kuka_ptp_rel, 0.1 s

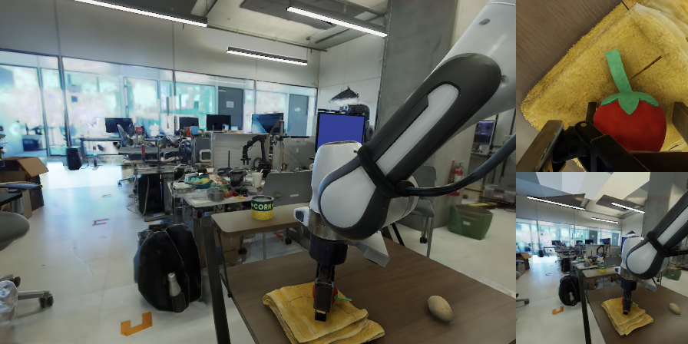R joints 20 56 -3 -91 3 148 -32, 643 212 22, 1 1 -100, -74 67 0, 72. Camera 270 535 395, 90 -40 -18, -40 -92 3

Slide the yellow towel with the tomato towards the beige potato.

PTP_REL {A1 -1.22, A2 -0.10, A3 0.06, A4 -0.18, A5 -0.05, A6 0.07, A7 -1.22}
